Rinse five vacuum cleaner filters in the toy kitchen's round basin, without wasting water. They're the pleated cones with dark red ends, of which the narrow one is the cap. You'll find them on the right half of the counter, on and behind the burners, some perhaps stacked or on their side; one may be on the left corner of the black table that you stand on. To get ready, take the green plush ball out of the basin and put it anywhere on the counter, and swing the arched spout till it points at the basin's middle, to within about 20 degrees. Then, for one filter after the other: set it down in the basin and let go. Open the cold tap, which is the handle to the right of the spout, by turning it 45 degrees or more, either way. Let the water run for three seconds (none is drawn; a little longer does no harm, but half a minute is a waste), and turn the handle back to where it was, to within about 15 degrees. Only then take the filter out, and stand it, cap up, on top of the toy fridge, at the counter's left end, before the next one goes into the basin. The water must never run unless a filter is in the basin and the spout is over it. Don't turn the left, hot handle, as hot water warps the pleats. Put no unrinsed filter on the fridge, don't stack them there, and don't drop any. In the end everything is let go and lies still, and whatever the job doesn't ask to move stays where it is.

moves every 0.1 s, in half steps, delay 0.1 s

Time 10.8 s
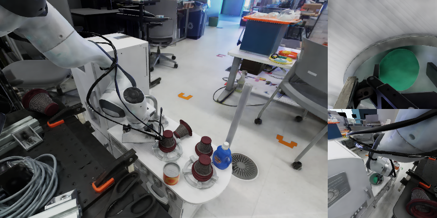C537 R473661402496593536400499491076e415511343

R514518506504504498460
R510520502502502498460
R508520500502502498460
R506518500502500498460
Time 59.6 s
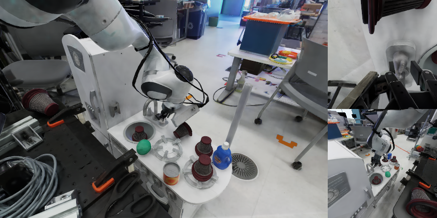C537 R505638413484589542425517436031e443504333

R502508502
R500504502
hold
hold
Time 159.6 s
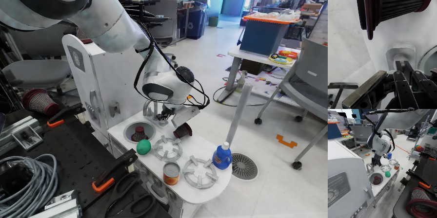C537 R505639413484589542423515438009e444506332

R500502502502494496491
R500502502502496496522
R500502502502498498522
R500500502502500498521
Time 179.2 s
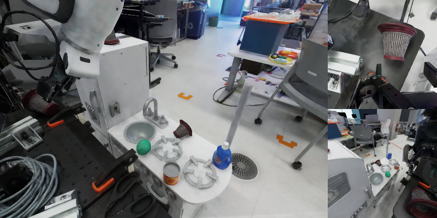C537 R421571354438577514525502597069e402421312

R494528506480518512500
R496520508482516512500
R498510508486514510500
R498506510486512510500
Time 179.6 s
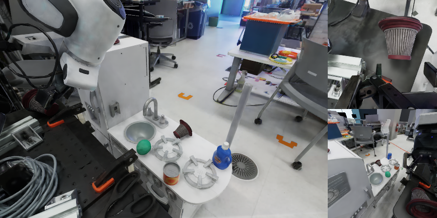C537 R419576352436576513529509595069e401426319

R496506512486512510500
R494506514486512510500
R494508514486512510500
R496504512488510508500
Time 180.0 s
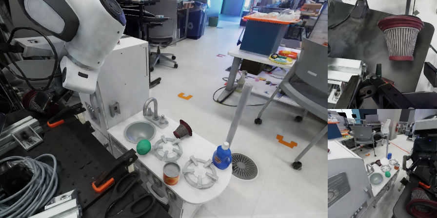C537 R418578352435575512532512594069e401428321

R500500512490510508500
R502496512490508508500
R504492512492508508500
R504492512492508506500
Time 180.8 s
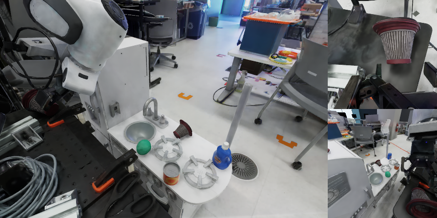C537 R417578354433573512535517592069e401429323

R504498496
R502498496
R500498496
R500498496
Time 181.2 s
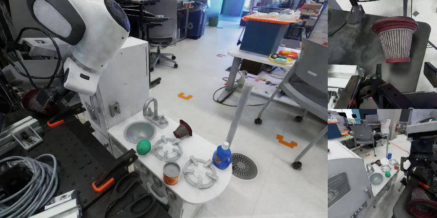C537 R418579354433573512536518591069e401430323

R500498496
hold
hold
hold
hold
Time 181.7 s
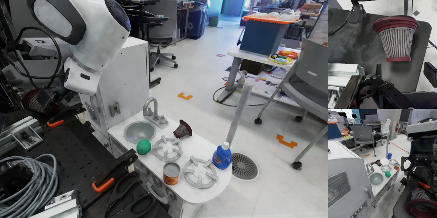C537 R418579354433573512536518592069e401430323

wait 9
R494502500
R488504502
R484508502
R480512502
R478514502
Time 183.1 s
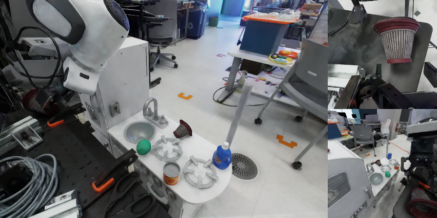C537 R417579354433573511535518592069e400430323

R478518504
R478520506
R478522506
R480524504
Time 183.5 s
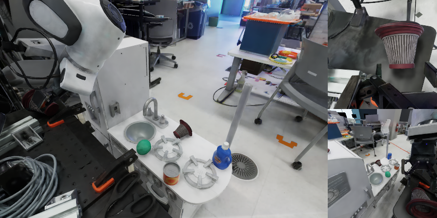C537 R414579354432572511534519592069e399430324

R482526504
R484530504
R488534504
R488536502
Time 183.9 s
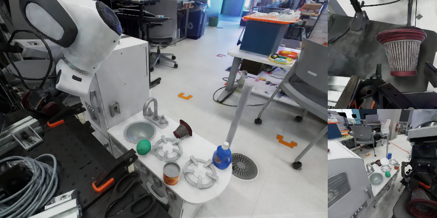C537 R411580354431571511534519592069e399431324

R492534502500500494500
R494536502500500494500
R494536504502500492500
R498534506502502492500
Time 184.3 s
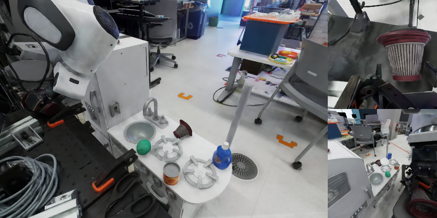C537 R409581354430571510534520592069e398432325

R502530504502500492500
R504526504502500492500
R506524504502500492500
R506524504502500494500
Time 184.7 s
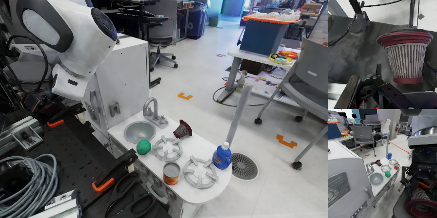C537 R408582354431571510534520592069e397432325

R506524504502500494500
R506522504
R506516502
R506508504
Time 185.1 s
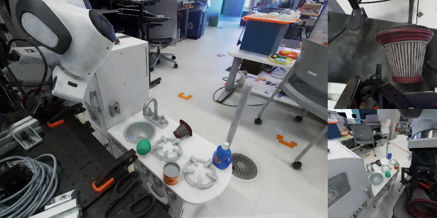C537 R408585354432573510535519592069e397433326

R504502504
R502498504
R502496502
hold
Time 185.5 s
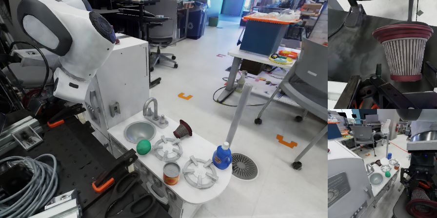C537 R409586355433573510535519592069e397434327

hold
hold
R498496500
R496496500
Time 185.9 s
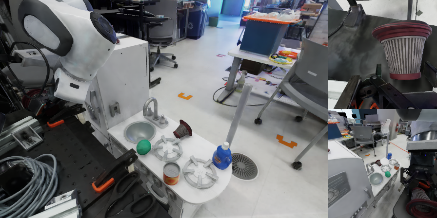C537 R409586355433573511535519592069e397434327

R496496500
R496496500
R498496502
R498496502
R498496500
R498496500
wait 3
R500498498
R500498496500502500460
R500498496500502500460
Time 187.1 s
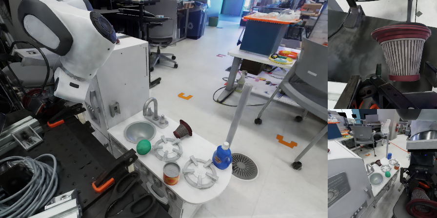C537 R409585355433573511535518592067e397434327

R500498496500502500460
R502498498500500500460
R502498498500500500460
R502498500500500500460
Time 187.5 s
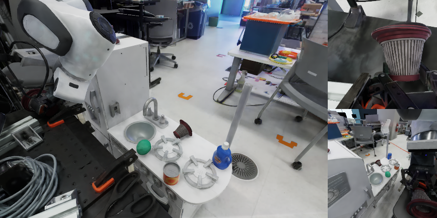C537 R409585355433573511535519592049e397434327

R502498500500500500460
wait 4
R500490500
R500482500
R500468498
R498456498
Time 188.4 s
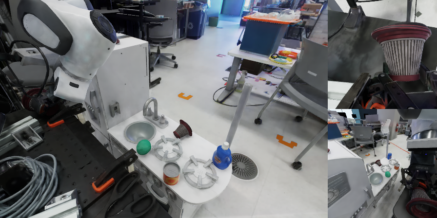C537 R410584355433573512535518592049e398433326

R496440498
R492428500
R490430500
R488436500
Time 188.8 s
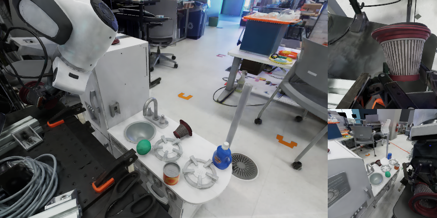C537 R411577355432572512535517592049e399428321

R488458498
R490476498
R492492498
R496500498494500496490
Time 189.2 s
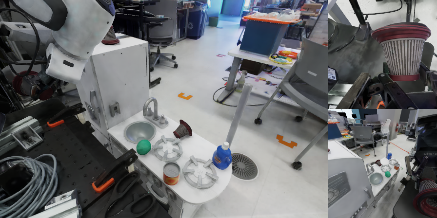C537 R410570355431572513535517592049e400422314

R498502498494500496490
R498502500494500496490
hold
hold
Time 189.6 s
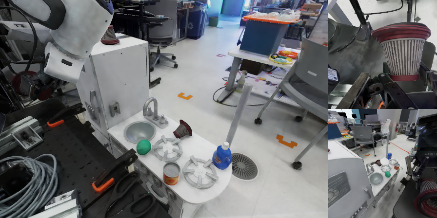C537 R409571355432572512535518592049e399422314

hold
hold
hold
hold
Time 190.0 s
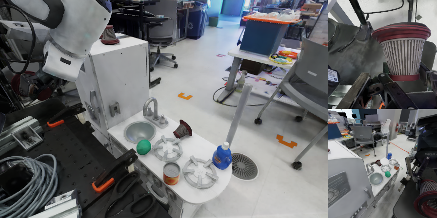C537 R409571355433573511535519592049e398422313

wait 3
R510498506506496496490
R522496514510492494490
R545494527520484488490
R565490539530478481490
R581490546536474477490
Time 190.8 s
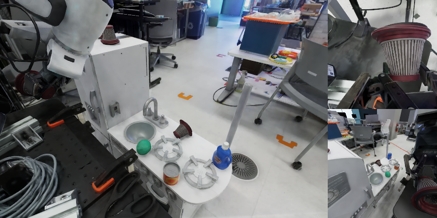C537 R413570357435575512533514593049e399421313

R589488550537470475490
R569492538530476481490
R571492538530474481490
R575494540532472479490
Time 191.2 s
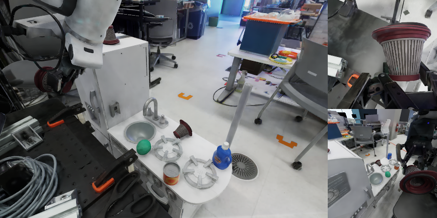C537 R424568363443580517523496597049e400421312

R561496533528476483490
R569498534530474481490
R577500538532472477490
R563504533526476481490
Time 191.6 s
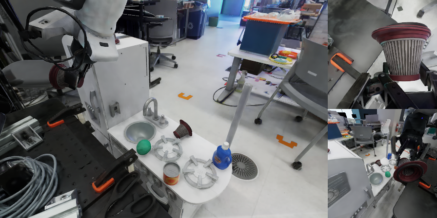C537 R433566368448583522511481598049e402421312

R567512537528476479490
R573520538529472475490
R581532540533468469490
R583544542533466467490
